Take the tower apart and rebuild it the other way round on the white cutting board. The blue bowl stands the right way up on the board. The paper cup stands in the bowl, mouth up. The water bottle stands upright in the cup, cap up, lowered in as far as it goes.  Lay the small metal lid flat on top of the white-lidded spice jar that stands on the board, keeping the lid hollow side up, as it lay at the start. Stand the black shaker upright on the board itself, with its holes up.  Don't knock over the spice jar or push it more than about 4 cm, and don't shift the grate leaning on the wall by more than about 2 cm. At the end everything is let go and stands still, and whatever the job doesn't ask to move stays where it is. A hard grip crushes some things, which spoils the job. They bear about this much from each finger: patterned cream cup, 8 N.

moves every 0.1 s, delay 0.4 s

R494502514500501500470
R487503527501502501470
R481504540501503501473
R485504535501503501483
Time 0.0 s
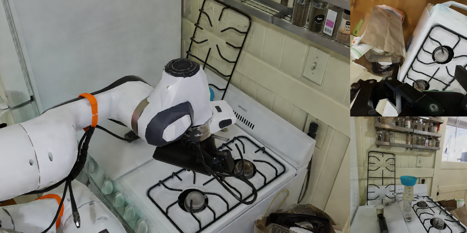C540 R520692420519598507413513548087e411627342

R485506537501504501493
R484506539501504502500
R481507544502505502500
R485505535501504502500
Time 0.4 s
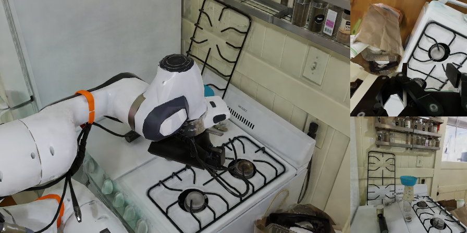C540 R516692426519598507413513548061e412626342

R485505536501504502500
R484505539501504502500
R482505544502505502500
R485504537501504501500
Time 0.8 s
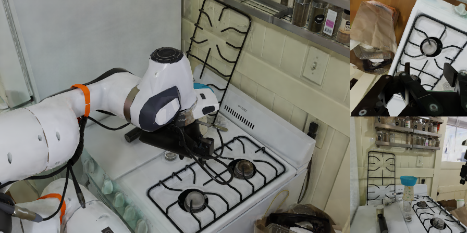C540 R511695437518598507415512551057e415623344

R485505538501504502500
R483507540501504502500
R480508544501504502500
R484506536501504502500
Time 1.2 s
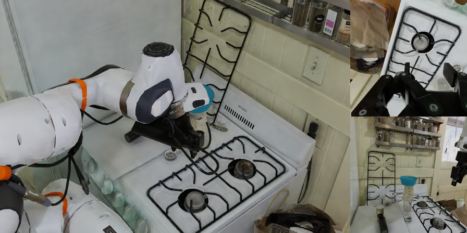C540 R505697447517598508416511554057e418620347

R483508537501504502500
R483509539501504503500
R479511544501505503500
R483509537501504502500
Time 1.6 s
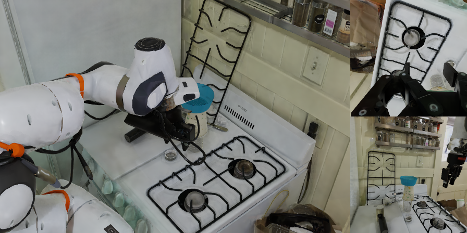C540 R500700457517598508418510556057e422616352

R482511538501504502500
R481512539501504503500
R478514543502504503500
R482511536501504503500
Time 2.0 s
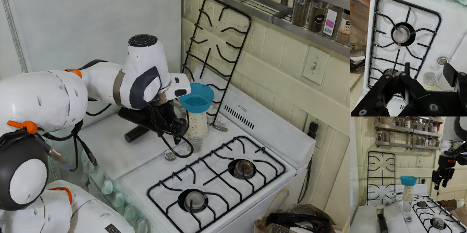C540 R495703466516598508420509559057e426613358

R481513536501504503500
R480514538501504503500
R477516542501504503500
R481513535501504503500
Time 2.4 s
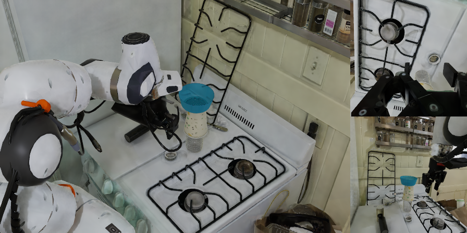C540 R489707476516598509421507561057e429610365

R480515536501504503500
R480517538501504502500
R478519541501504502500
R483515533501503501500
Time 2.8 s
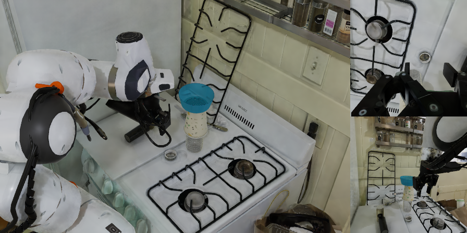C540 R484711484515598509423506563057e432608372

R484517534501504501500
R485518535501504501500
R482521539500504501500
R487517532500503501500
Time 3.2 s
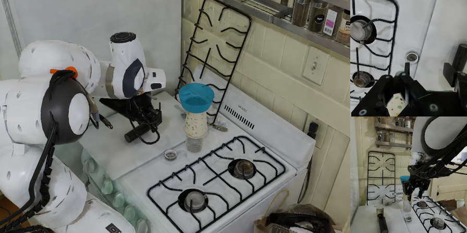C540 R476717494513599510425504566057e437606381

R486519533500503501500
R486521535501504501500
R483522537501504501500
R485519532501504501500
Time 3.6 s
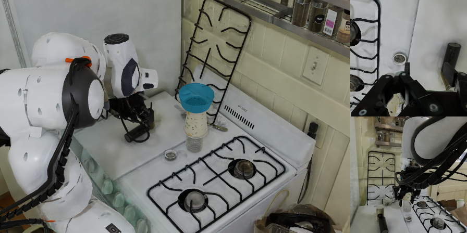C540 R470722502513599510427502568057e442606390

R487517529501503501500
R489515526501503501500
R490513524
R490511521
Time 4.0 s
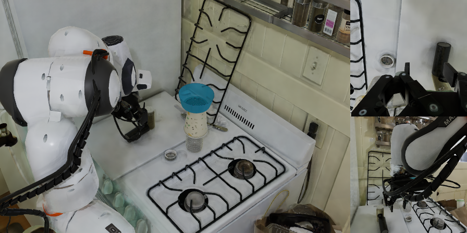C540 R465727509512599510428502570057e447607398

R491509519500502501500
R493507517
R494505515
R495504513
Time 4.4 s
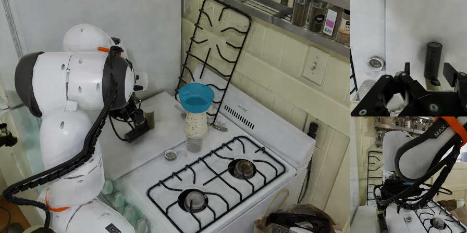C540 R461733516512599510430501571057e452609406

R495504512
R495504511501502499500
R497503509
R498502508
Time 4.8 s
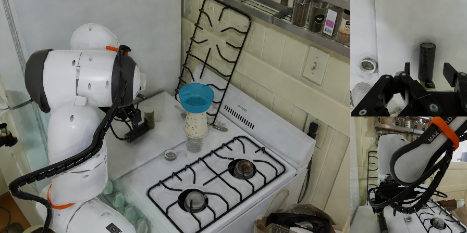C540 R459736520511599510431500572057e455611411

R500500506
R501499506
R502498505
R502498505
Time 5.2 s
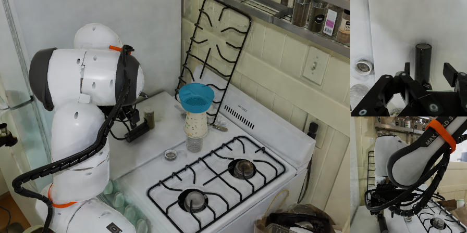C540 R457737521511599510431500573057e456612413

R501499504
R501500503
hold
hold
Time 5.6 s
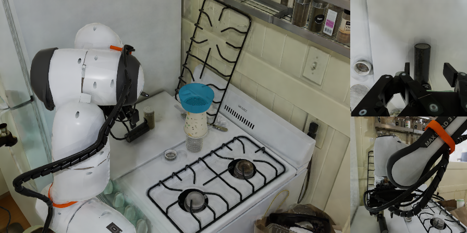C540 R457737522511599511431500573057e456612413

hold
hold
hold
hold
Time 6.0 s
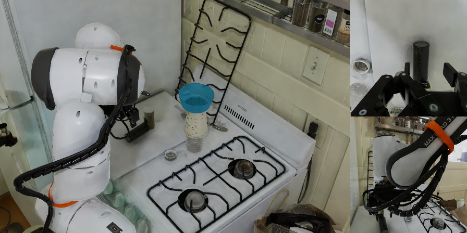C540 R457737523511599511432500573057e457612414

R502514501501498499500
R504526503502497498500
R504535504503496497500
R502533502502497499500
R500530501
R500523502
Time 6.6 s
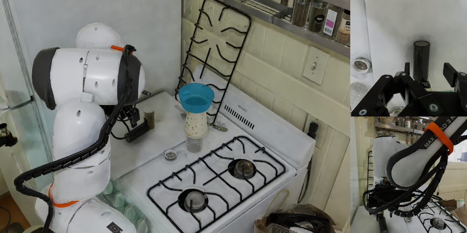C540 R458738523513599512431500573057e457613415

R501518502
R501515503
R501512504
R500510504
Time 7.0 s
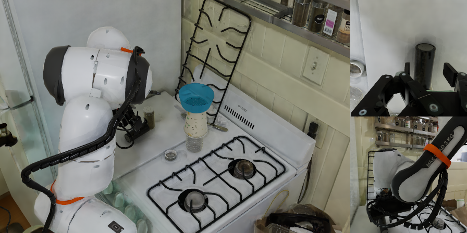C540 R459748524514598513429501570057e460616420

R500509504
R500509504
R500509504
R499507503
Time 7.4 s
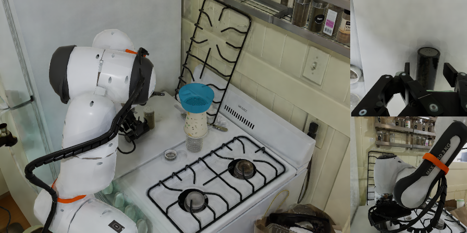C540 R460753524514598513429501570057e462617423

R499504503
R499501503
R499500502
R499499502
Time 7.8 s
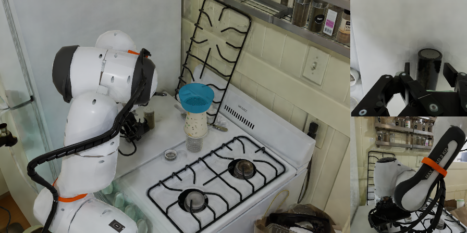C540 R460755525514598513429501570057e463619425

hold
hold
hold
hold
hold
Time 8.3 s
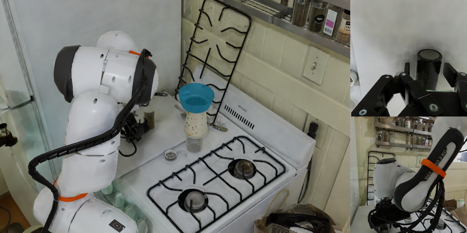C540 R460756525514598514429500570057e463619426

R500501499500500500471
R500501499500500500471
R500501499500499500474
R500501499500499500484
